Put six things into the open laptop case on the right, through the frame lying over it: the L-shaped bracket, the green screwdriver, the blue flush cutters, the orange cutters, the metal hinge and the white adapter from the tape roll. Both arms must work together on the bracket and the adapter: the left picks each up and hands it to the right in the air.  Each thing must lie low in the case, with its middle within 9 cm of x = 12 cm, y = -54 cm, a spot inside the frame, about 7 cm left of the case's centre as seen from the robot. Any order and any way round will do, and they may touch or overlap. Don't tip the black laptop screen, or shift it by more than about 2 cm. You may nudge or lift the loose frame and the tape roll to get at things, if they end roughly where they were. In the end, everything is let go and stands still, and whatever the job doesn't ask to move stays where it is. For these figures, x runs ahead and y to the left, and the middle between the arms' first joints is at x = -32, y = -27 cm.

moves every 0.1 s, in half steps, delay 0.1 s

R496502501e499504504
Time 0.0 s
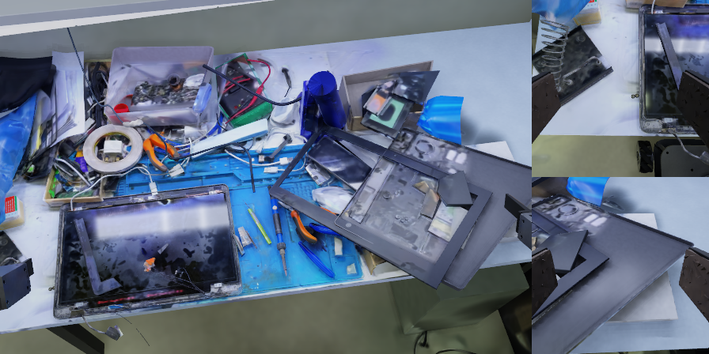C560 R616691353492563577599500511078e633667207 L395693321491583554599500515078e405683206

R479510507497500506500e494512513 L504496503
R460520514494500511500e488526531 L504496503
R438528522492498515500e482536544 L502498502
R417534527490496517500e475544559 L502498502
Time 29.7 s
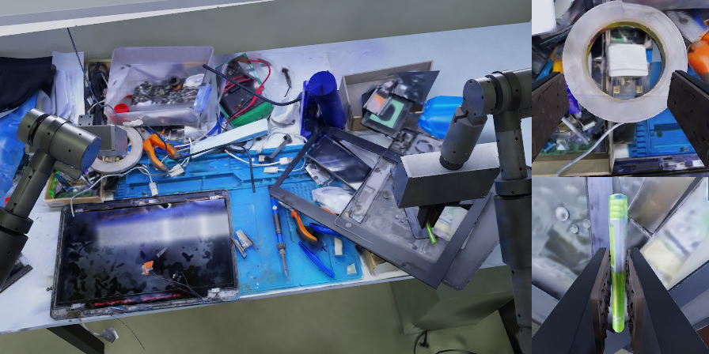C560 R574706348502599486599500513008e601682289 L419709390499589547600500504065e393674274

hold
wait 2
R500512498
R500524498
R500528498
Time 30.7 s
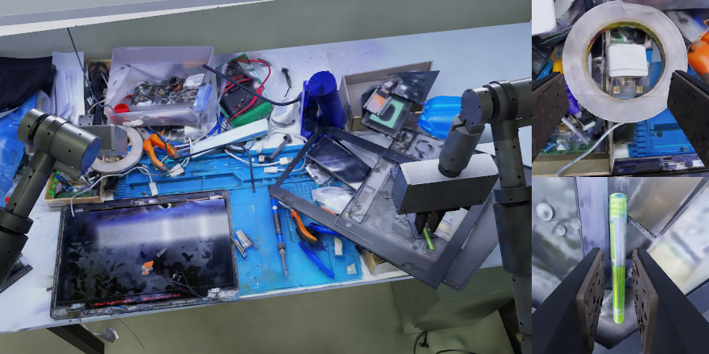C560 R574710347502599486599500514021e601683287 L419709390499589547600500504065e393674274

hold
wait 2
R500472500
R500444500
R476426497508486503505
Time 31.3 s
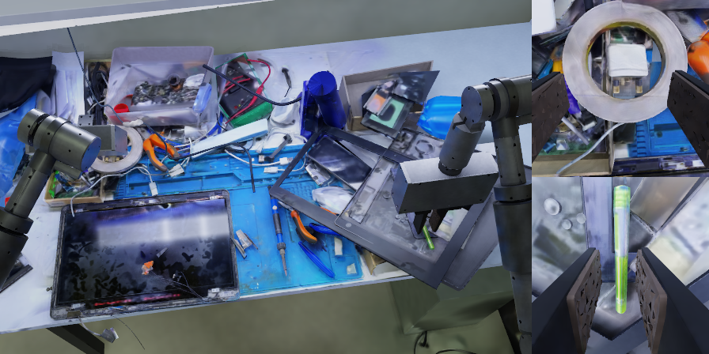C560 R574705347502599486599500514021e600682289 L419709390499589547600500504065e393674274

R455416492515472506505
R435426485517468508500
R422440483517470508500
R418444480515470508500
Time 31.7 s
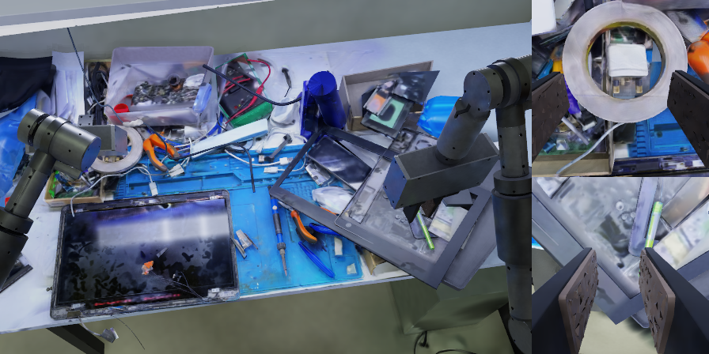C560 R561689345499600498594502535025e595679294 L419709390499589547600500504065e393674274

R418442480515470508500
R453468487510484503500
R488492496
hold
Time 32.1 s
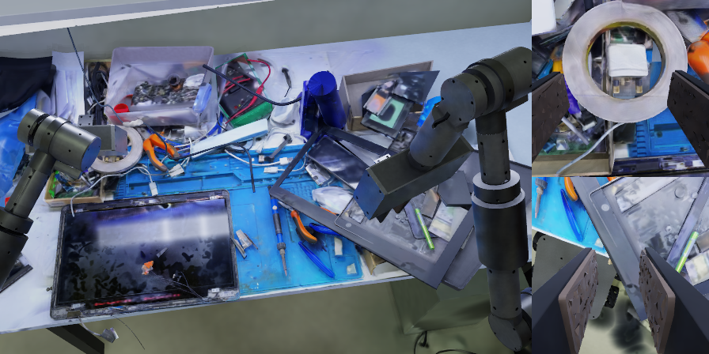C560 R550682342495600505588502548025e590677296 L419709390499589547600500504065e393674274

hold
R493506505502498500500e506502501
R474524514508492499500e522506501
R451548519516484500500e542512502
R436574513518478503500e559518500
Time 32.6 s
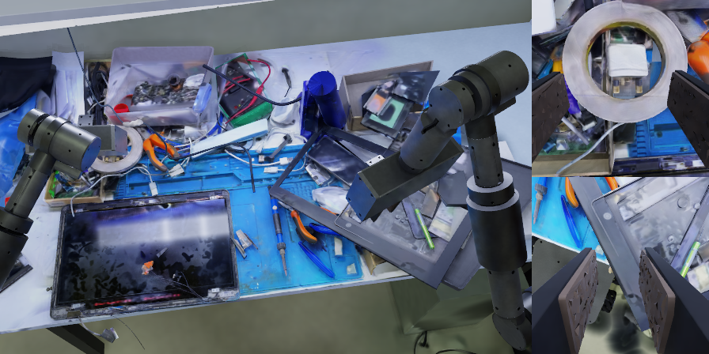C560 R544687344494599511585499553025e595678296 L419709390499589547600500504065e393674274

R428594498516476504500e567518497
R431608476509478505500e571516498
R443612458501480504500e567512497
R462596454497484504500e555508498
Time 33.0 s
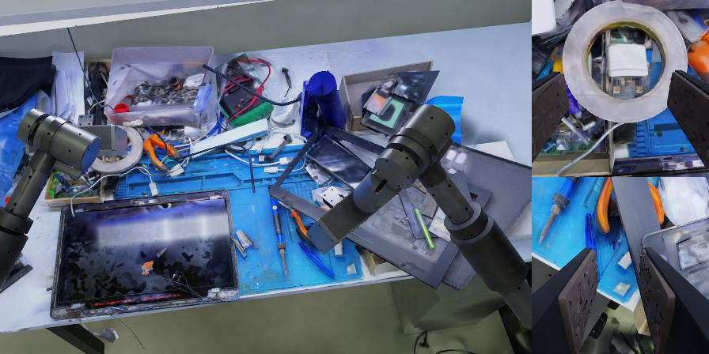C560 R529708340488598517575498567025e607682295 L419709390499589547600500504065e393674274

R482560469497492504500e535504497
R496524487e514502498
R500504498
hold
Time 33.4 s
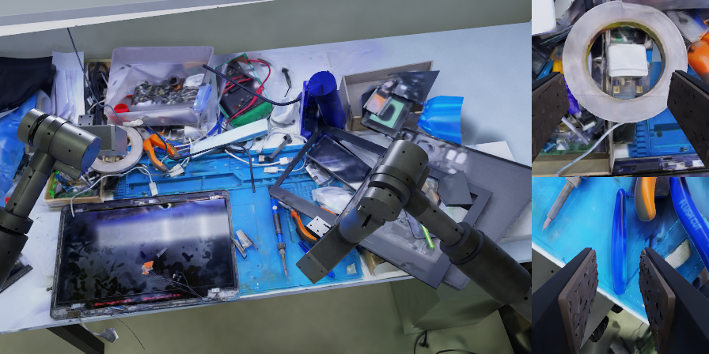C560 R527716336486598515572500570025e613682295 L419709390499589547600500504065e393674274

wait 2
R497512504
R493522507500498500500
R493526507
R493526505498496500500
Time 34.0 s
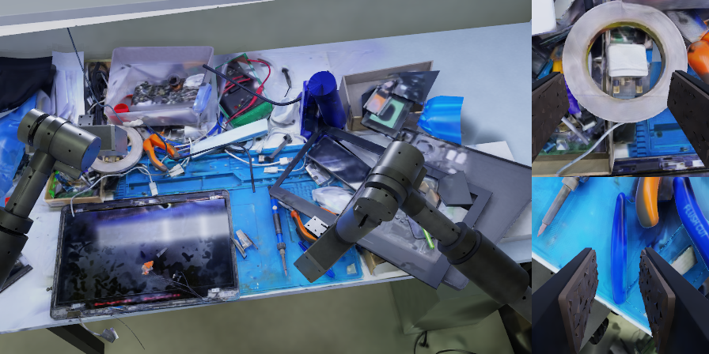C560 R525720337485598515572500570025e613682295 L419709390499589547600500504065e393674274

R495516503
R497516504
R497524504
R495526503
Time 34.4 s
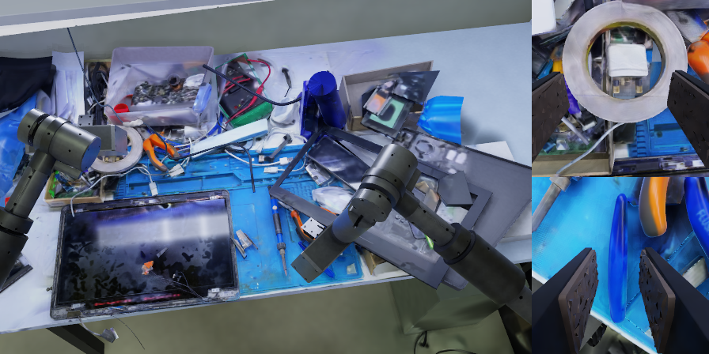C560 R525724338485598514571500571025e614683294 L419709390499589547600500504065e393674274

R498516502
R500506500500500500475
R500502500502500500475
R500500500500500500488
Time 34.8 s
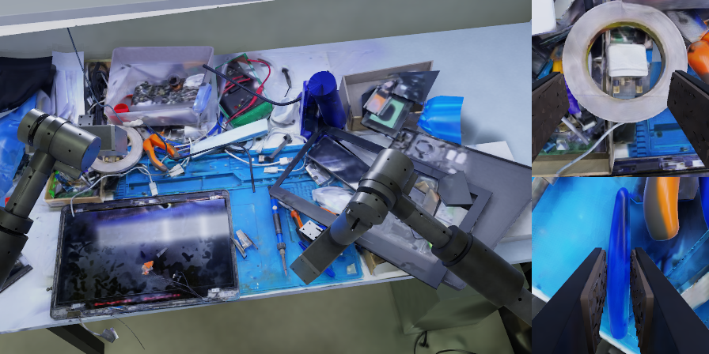C560 R524726338485598514570500571013e614683294 L419709390499589547600500504065e393674274

R500500500500500500488
R500500500500500500488
R500498488
R497498475
R498498471
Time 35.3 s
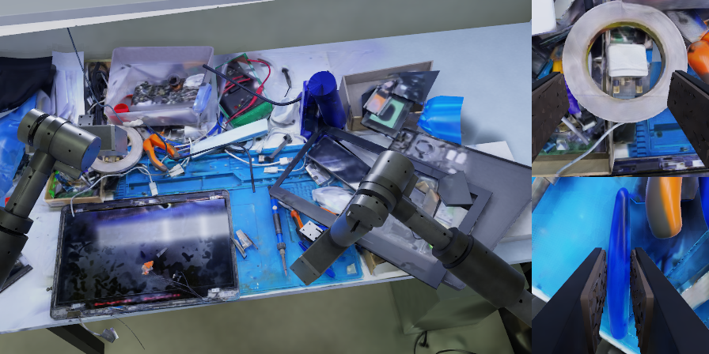C560 R524726337486598515571500571013e614683293 L419709390499589547600500504065e393674274

R498496473
R498498473
R498498471
R497498475
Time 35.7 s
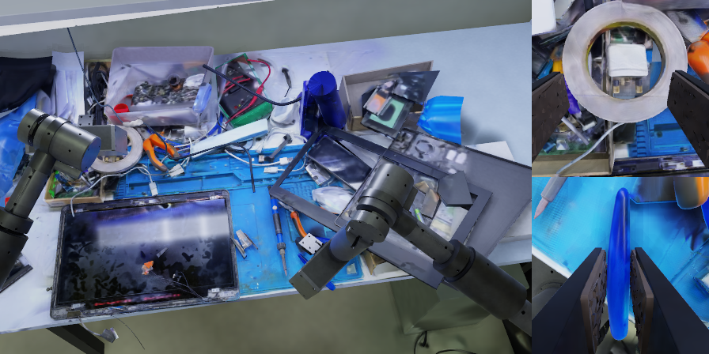C560 R524726331485598514571500571013e614684290 L419709390499589547600500504065e393674274

R497476467
R494454455
R496426471
R499404494
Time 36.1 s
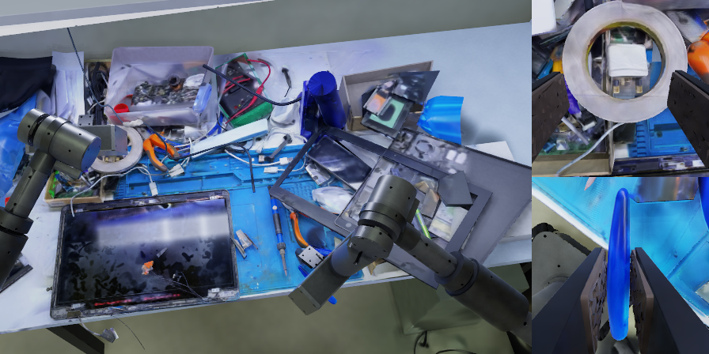C560 R523717323486598513570500571013e611684290 L419709390499589547600500504065e393674274

R516404516498516498490
R532412533496532497490
R517450523498518500490
R503488507
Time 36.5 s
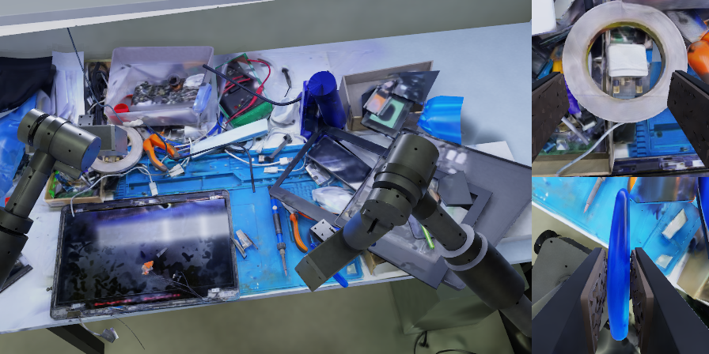C560 R528700328489598515580500560013e605681295 L419709390499589547600500504065e393674274

hold
hold
R537512550497522495490e518496515
R630532652487572490490e561486543
R706534713483604490490e594474562
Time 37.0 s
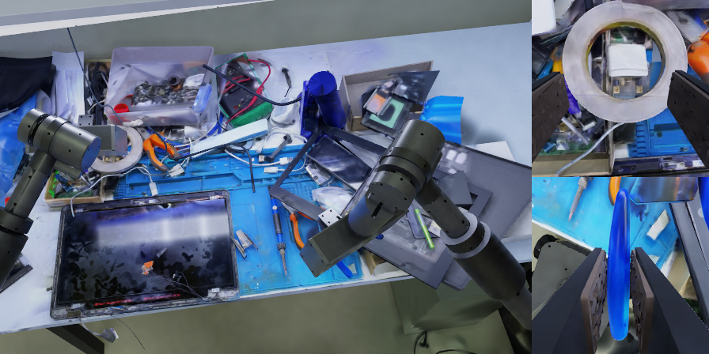C560 R539703342495599511592500540013e608680299 L419709390499589547600500504065e393674274

R682518667489584494490e582474548
R587504571496536497490e540488520
R516500512
hold
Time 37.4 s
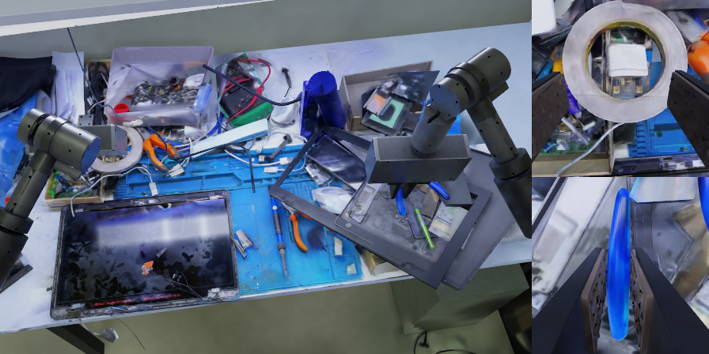C560 R563705363502600507600498503013e619677306 L419709390499589547600500504065e393674274

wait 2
R500512500
R500524500
R500528500500498500490
R500524500
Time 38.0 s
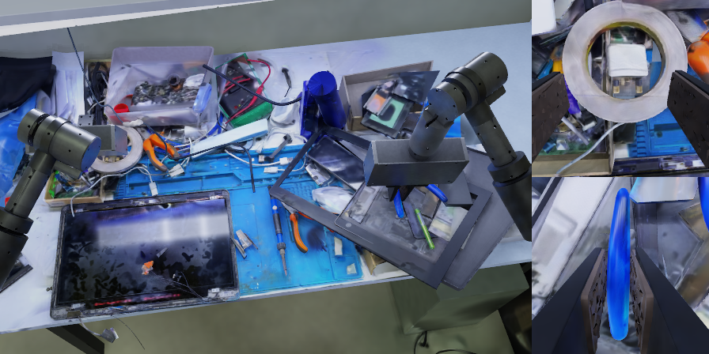C560 R562709363501600507600498504013e620677305 L419709390499589547600500504065e393674274

R500512500500500500514
R500502500500500500512
hold
hold
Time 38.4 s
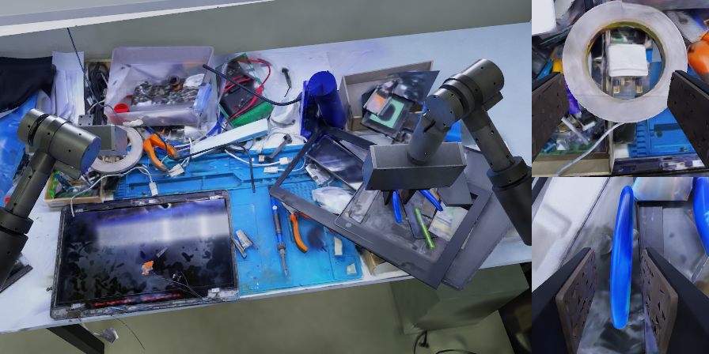C560 R563711363501600507600498504026e620678304 L419709390499589547600500504065e393674274

hold
hold
R500472500
R500444500
R479424491512488502500
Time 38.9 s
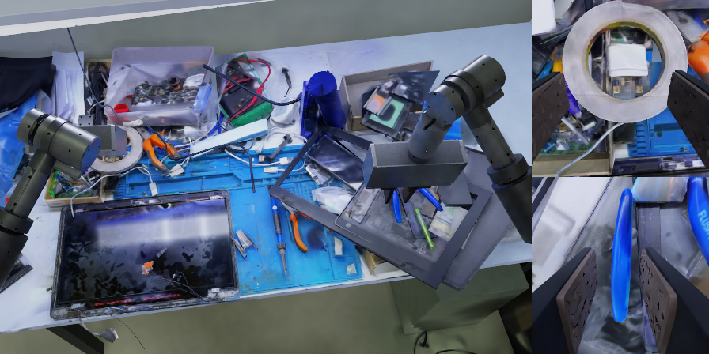C560 R562706363502600507600498504026e619677306 L419709390499589547600500504065e393674274

R458416480522476503500
R440428469524472503500
R429438462524472503500
R427442459524472503500
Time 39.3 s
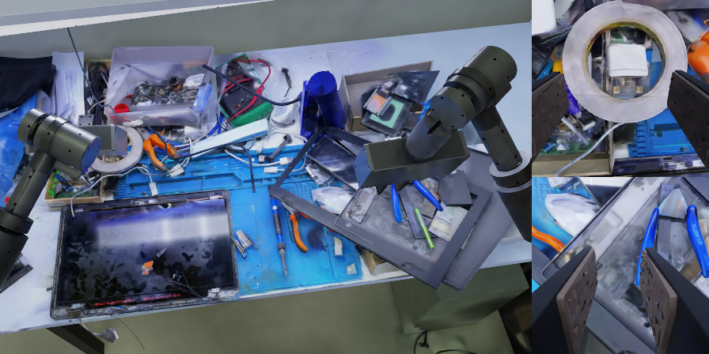C560 R551689357496597523597498523026e615675309 L419709390499589547600500504065e393674274

R427442461524472503500
R459468478512484502500
R489492494
hold
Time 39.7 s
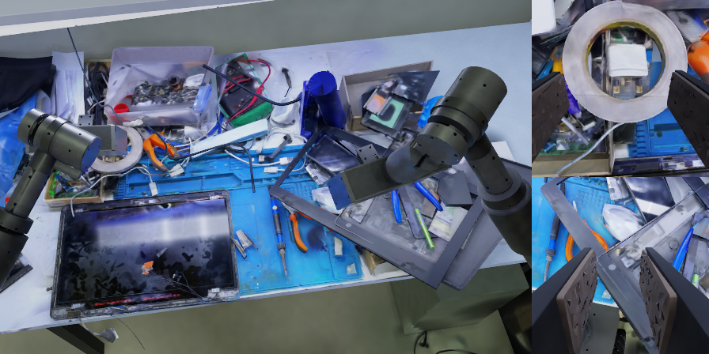C560 R541682351491594533594497535026e611674311 L419709390499589547600500504065e393674274

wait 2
R494508501504498501500e506502499
R476530501510494499500e515504496
R456556498516488498500e525506493
R443578490520484499500e533508493
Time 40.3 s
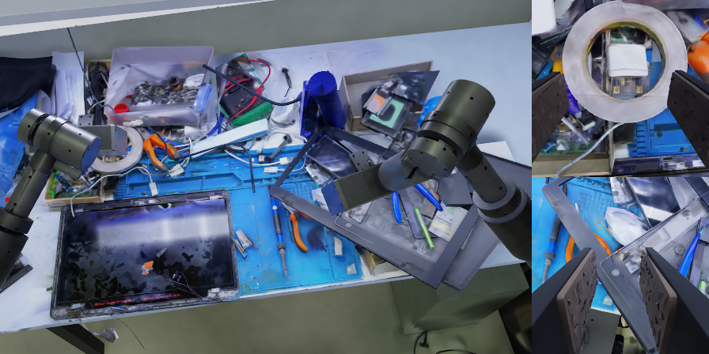C560 R535688351489592539592494539026e614674310 L419709390499589547600500504065e393674274

R437594477522480501500e540508490
R441602463518474503500e542508490
R452602451514474502500e540506491
R466586453510480501500e531502494
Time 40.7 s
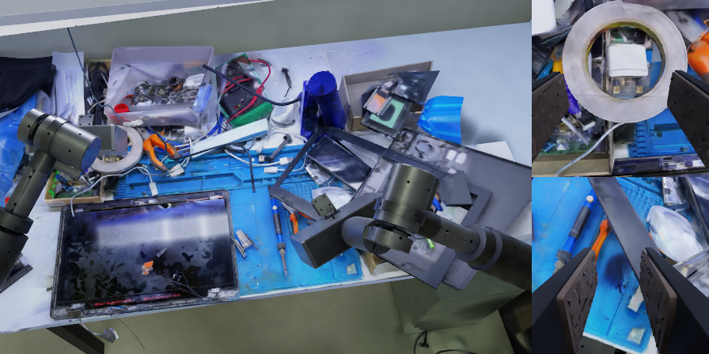C560 R522709344480585549584489553026e621676308 L419709390499589547600500504065e393674274

R480556467504486501500e519502497
R494522487e506500499
hold
hold
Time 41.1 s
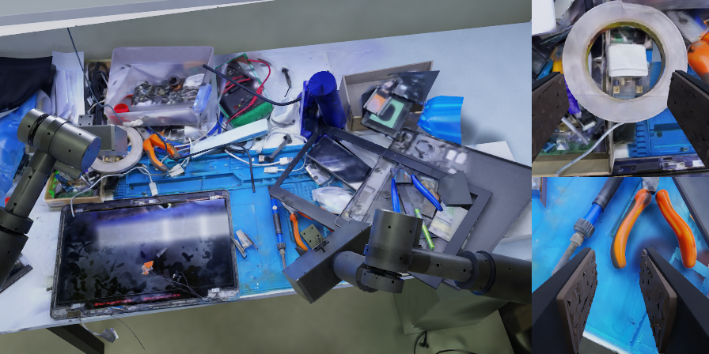C560 R520716340477584549581488558026e625676308 L419709390499589547600500504065e393674274

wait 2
R497510506
R494520511500496500500
R494522513
R496520514500496500500
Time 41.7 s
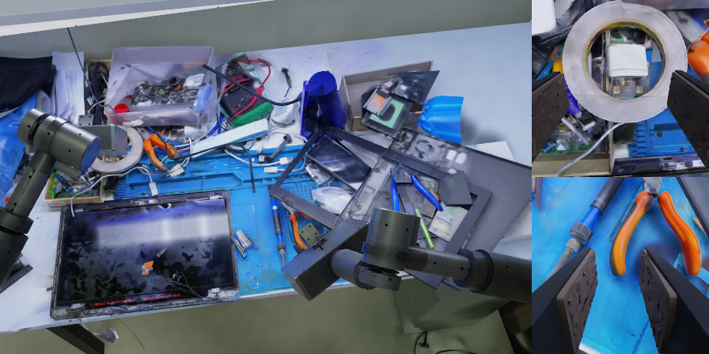C560 R519719343477584549580488558026e625676308 L419709390499589547600500504065e393674274

R494522511
R494522513
R494522513
R497514510
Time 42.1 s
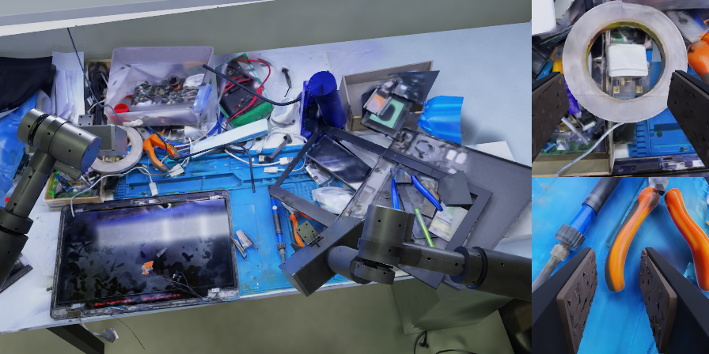C560 R518724346476584548580488559026e626676308 L419709390499589547600500504065e393674274

R498506502500500500475
R500502500502500500475
R500500500500500500487
R500500500500500500487
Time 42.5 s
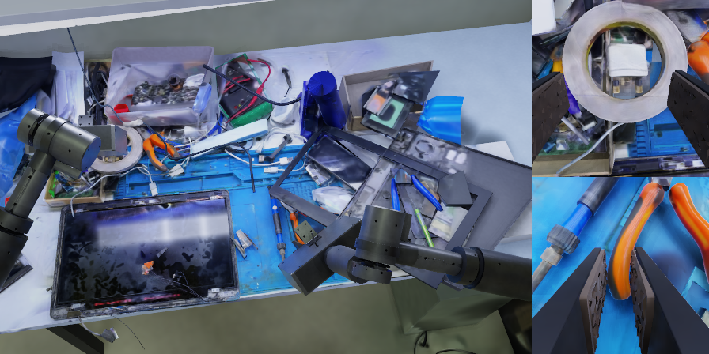C560 R518725346476584549579488560014e626676308 L419709390499589547600500504065e393674274

R500500500500500500487
R500496498
R500492498
R502492488
R501490476
R502490474
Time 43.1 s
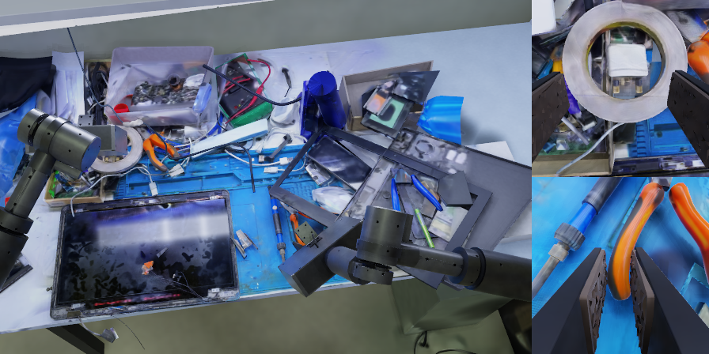C560 R518723343476584548579488560014e626676308 L419709390499589547600500504065e393674274

R500492474
R500492474
R501490476
R501490476
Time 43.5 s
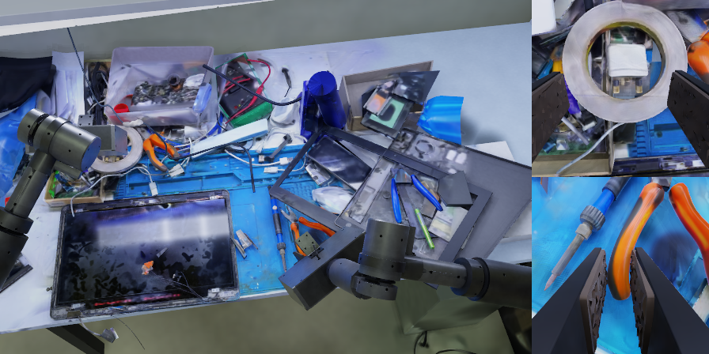C560 R518721338476584548579488560014e625677306 L419709390499589547600500504065e393674274

R502492474
R502492474
R502490474
R502490474
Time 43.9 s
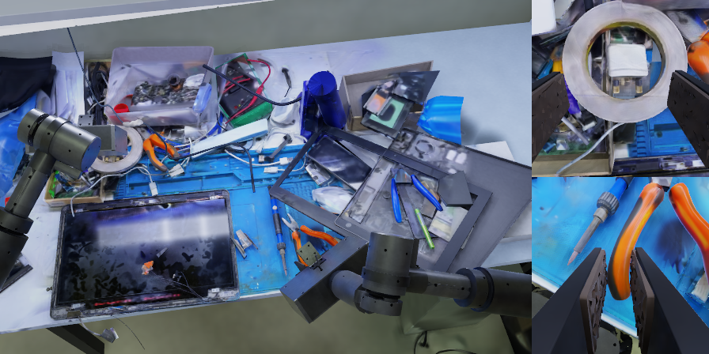C560 R519719332476584548579488560014e624678305 L419709390499589547600500504065e393674274

R500492474
R500452486
R500410498
R521404511498516498490
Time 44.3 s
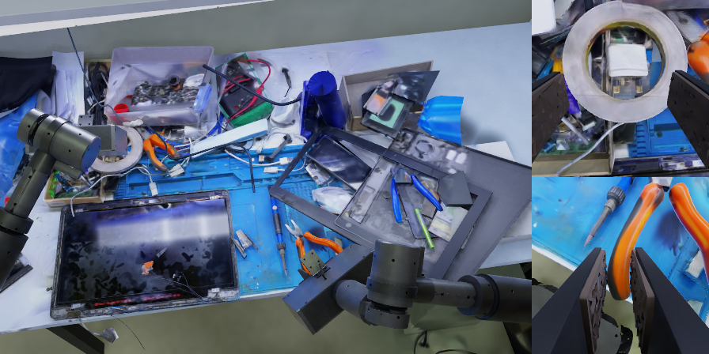C560 R519709329476584548580488559014e621678305 L419709390499589547600500504065e393674274

R542412516494530497490
R527452510494518497490
R506490503
hold
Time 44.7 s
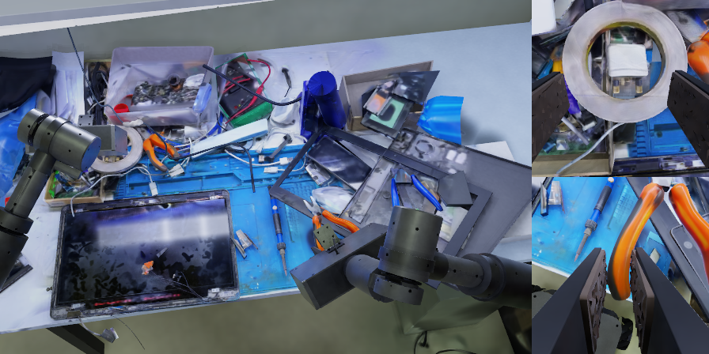C560 R525698331484586548586489549014e615677308 L419709390499589547600500504065e393674274

hold
hold
R547506523496514499490e531504494
R654514570488544498490e598506478
R736518590485564494490e643500462
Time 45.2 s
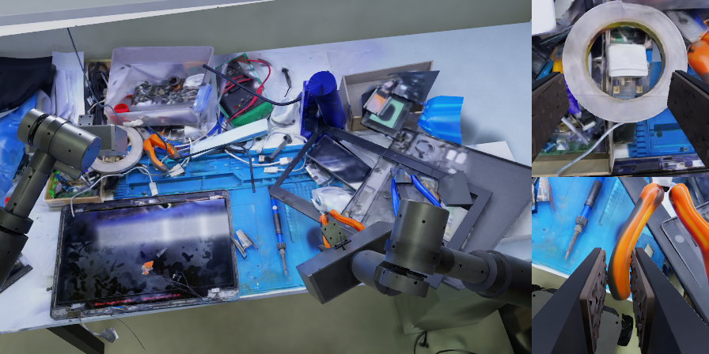C560 R538699337491588546592490537014e622677306 L419709390499589547600500504065e393674274

R703512563489552490490e620492467
R594506523495522495490e553494483
R518502505
hold
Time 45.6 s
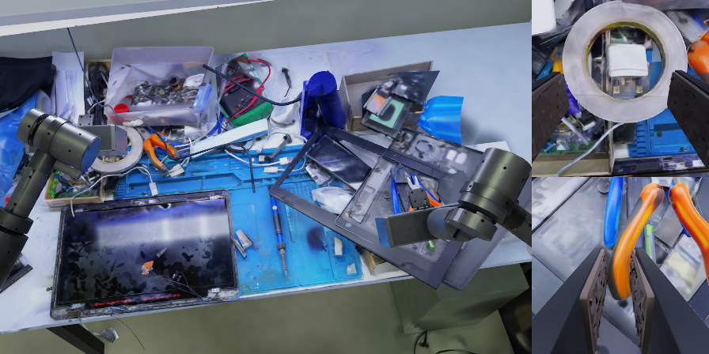C560 R565701345505591542598488515014e639676301 L419709390499589547600500504065e393674274

hold
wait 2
R500512500
R500524500
R500528498
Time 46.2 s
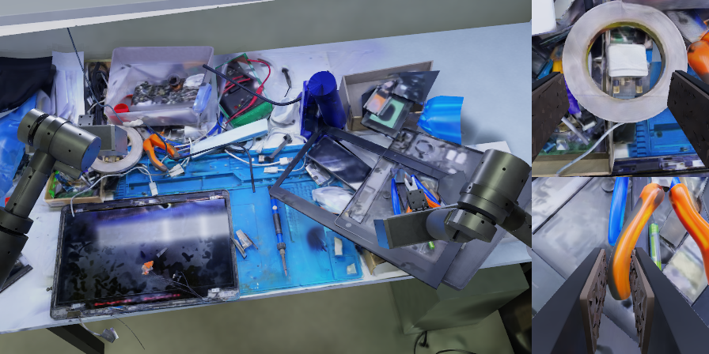C560 R564703345504591542598488516014e640677300 L419709390499589547600500504065e393674274

R500528498
R500516500
R500504500500500500514
R500502500500500500512
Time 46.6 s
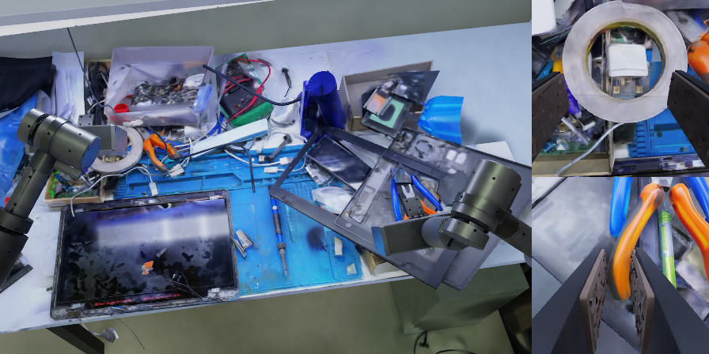C560 R564707345504591542598488516020e641677298 L419709390499589547600500504065e393674274

hold
hold
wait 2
R500472500
R500444500
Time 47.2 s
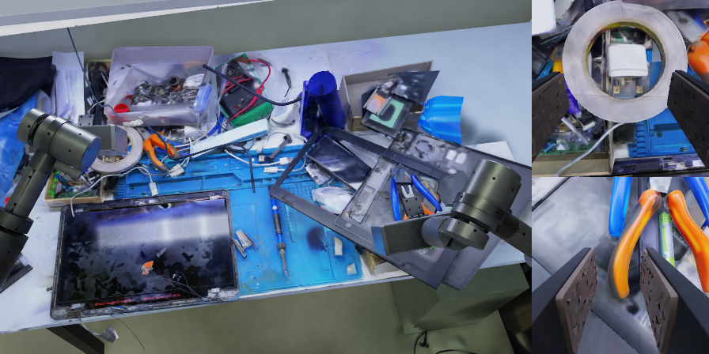C560 R565705345505591542598488515026e639676301 L419709390499589547600500504065e393674274

R476426501496484497540
R451416501493468495540
R431424502493466495532
R417438502493466493510
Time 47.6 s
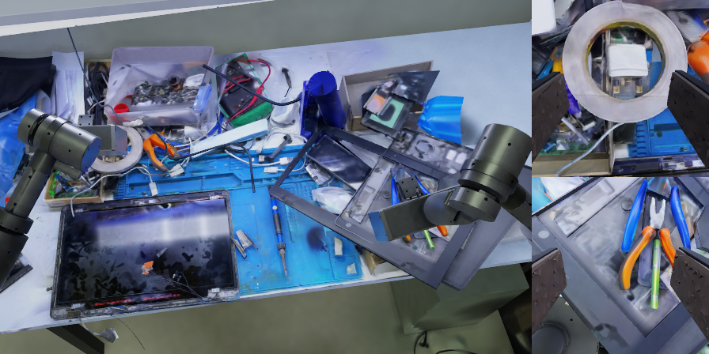C560 R556688346500592539593486533074e630673311 L419709390499589547600500504065e393674274

R449466501497480495500
R486488502
hold
hold
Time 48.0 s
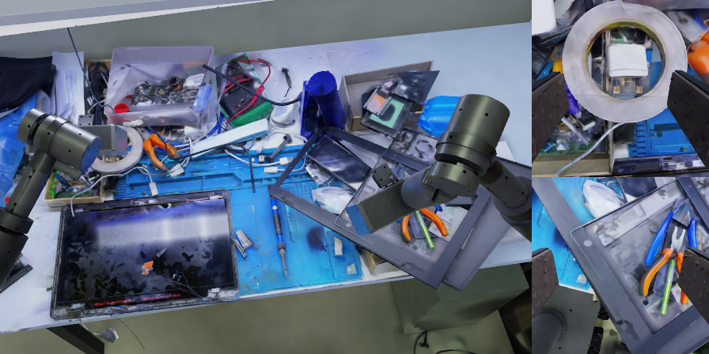C560 R549684346498593537590485542076e620670317 L419709390499589547600500504065e393674274

hold
R494502501498498500500e496500499
R481508503496490497500e490498503
R463516505493480495500e479496507
R445524506489472492500e466492511
R430530506487464490500e458490514
